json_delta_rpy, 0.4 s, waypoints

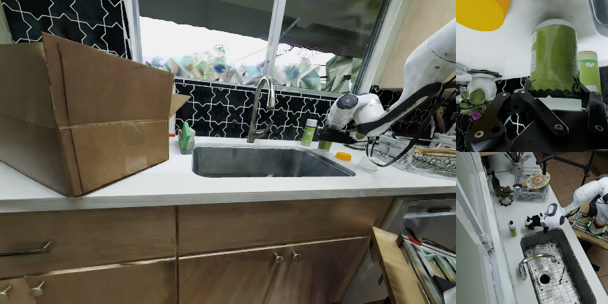R 582 406 345, 82 9 -57, -12 99 -2, 66. Camera -515 418 510, 81 49 -33, 54 -83 10

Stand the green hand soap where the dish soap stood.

{"arm": {"position": {"x": 7.5, "y": 3.3, "z": -9.0}, "rotation": {"roll": 0.9, "pitch": -0.5, "yaw": 0.4}, "grip": 0.45}}
